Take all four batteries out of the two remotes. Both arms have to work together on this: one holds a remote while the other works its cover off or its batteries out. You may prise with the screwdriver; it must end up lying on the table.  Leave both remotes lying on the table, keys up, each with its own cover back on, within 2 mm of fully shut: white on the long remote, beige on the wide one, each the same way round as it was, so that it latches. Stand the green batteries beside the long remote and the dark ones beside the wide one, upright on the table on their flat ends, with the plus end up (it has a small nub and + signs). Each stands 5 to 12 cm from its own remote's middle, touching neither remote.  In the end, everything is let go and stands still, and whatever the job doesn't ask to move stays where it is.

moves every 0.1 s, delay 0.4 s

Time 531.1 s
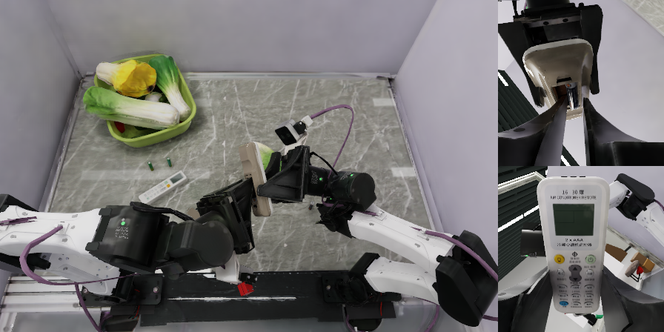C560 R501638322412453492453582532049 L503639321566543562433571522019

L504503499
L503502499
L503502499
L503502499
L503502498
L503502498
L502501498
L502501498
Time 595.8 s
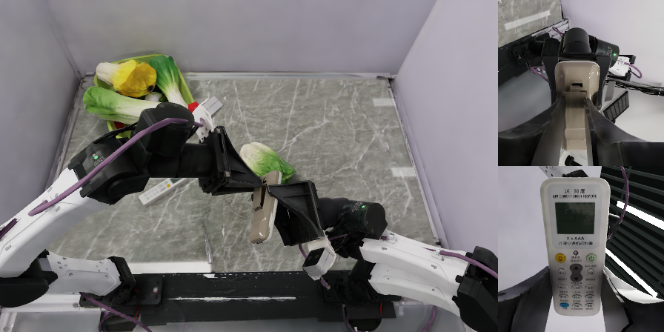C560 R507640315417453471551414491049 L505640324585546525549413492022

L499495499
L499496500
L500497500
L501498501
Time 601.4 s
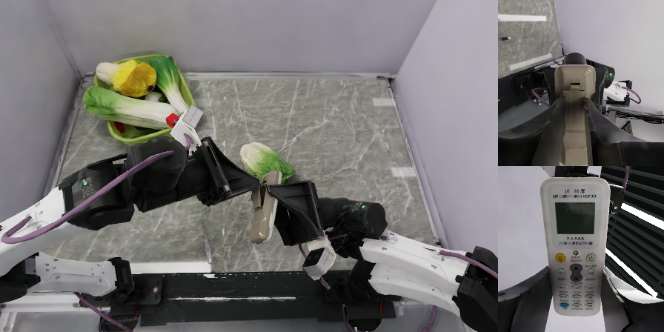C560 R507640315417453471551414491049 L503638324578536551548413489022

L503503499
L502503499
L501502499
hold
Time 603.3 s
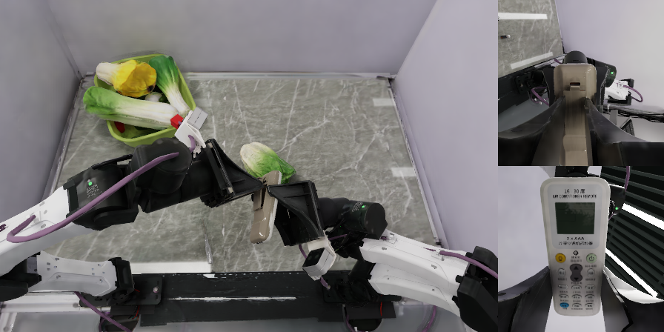C560 R507640315417453471551414491049 L505639323579537549548413488022

hold
hold
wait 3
L499501502
L499501502
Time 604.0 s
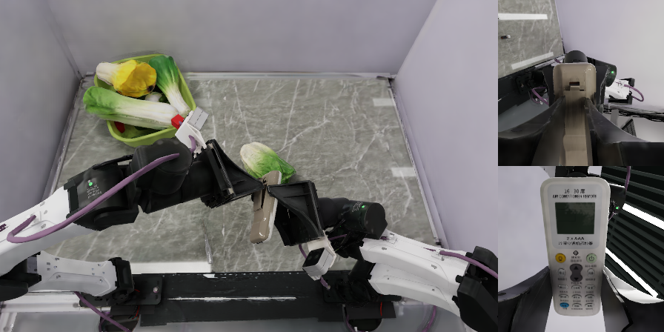C560 R507640315417453471551414491049 L505639323579537549548413487022

L500501503500499501500
L500501502
L500502502501499501500
L500501502
L501502502500498500500
L501501502
L501501502498498500500
L501501502
L501501502499499500500
hold
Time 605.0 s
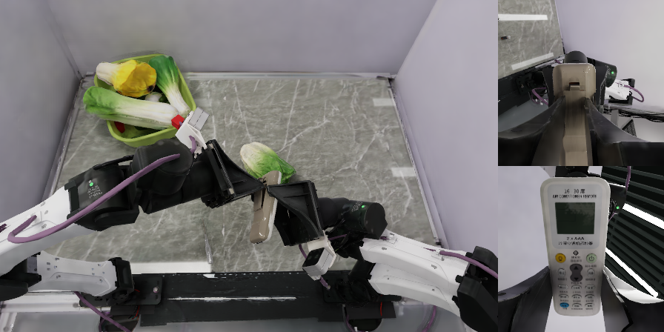C560 R507640315416453471551414491049 L505639323579537550548413487022

hold
hold
hold
L498499501
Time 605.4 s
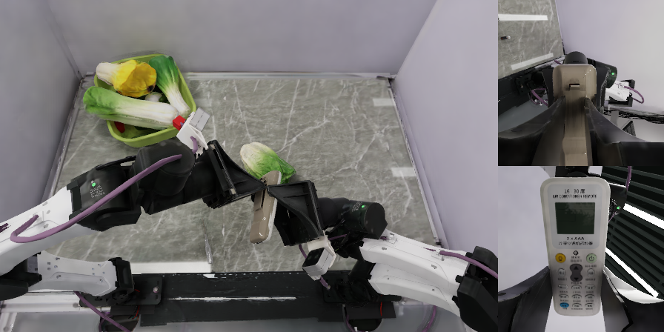C560 R507640315416454471551414492049 L506640323578537550548413488022

L497499501
L496498500
L495497500
L494497501502497500500
L492496501503494499500
L491495501504490498500
L490495500505488498500
L490494499505488496500
R499502502 L490494501504488496500
R499502501 L493494502503491496500
R499502501 L497492502501494495500
R499502502 L499493500500497495500
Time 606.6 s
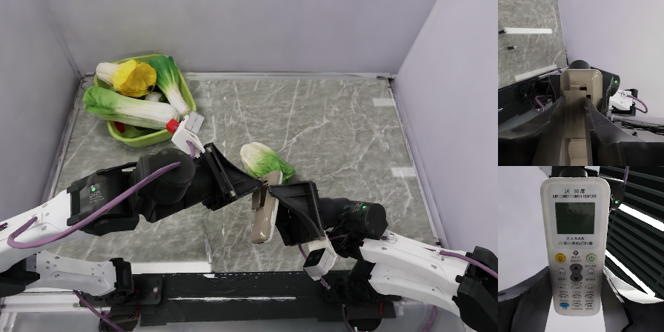C560 R508639315417453470552415491049 L504640324572534560551415488022

R499502501 L501493499500499495500
R499502501 L501492498500500495500
R499502501 L502492497500501495500
R499502501 L502492496499502495500
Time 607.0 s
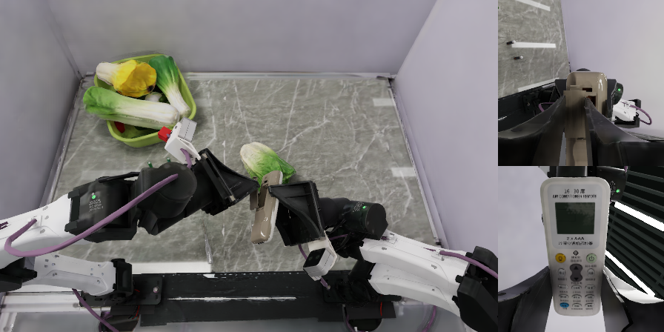C560 R508639315417453470552415491049 L502641325567533566552415489022

L502492495499502495500
L502493495499502496500
L501494495499502497500
L500495497
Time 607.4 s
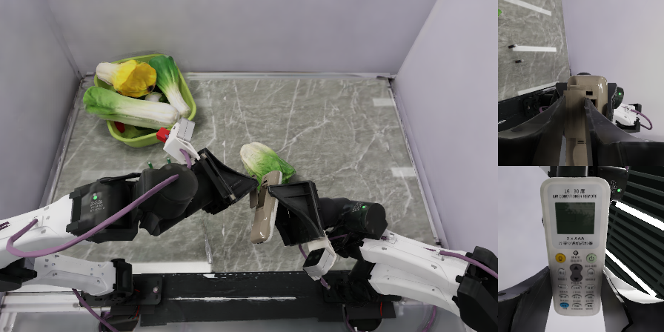C560 R508640315417453471551415491049 L502641326566532568552415490022

L499497498
L499497499
L499497499
L499498500
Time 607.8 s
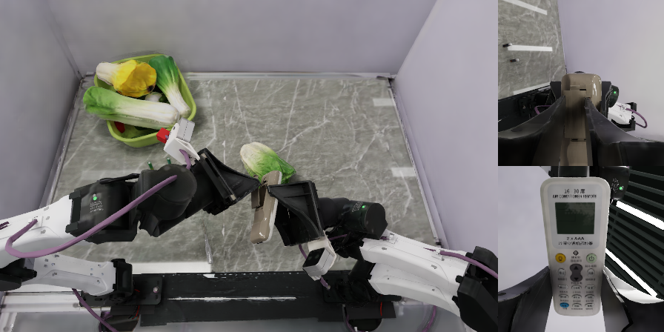C560 R507640315417453471551415491049 L503640325567531567549414490022

L499498501
L499498501
L499498501
L499498501
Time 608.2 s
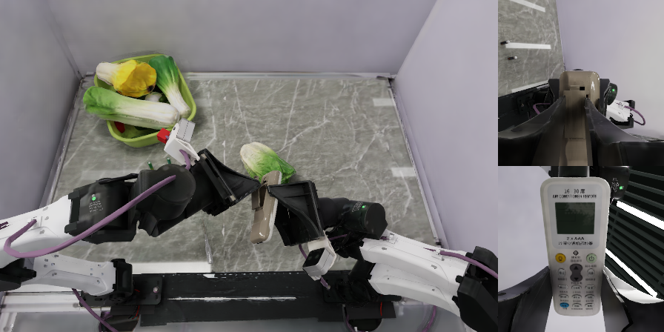C560 R507640315417453471551414491049 L503639324568531566549413490022

L499498500
L499498500
L499498500
L499497501501500499504
L500496501
L500496501
L501495500501500498500
L501496500
L501496500
L501497500
L501498501
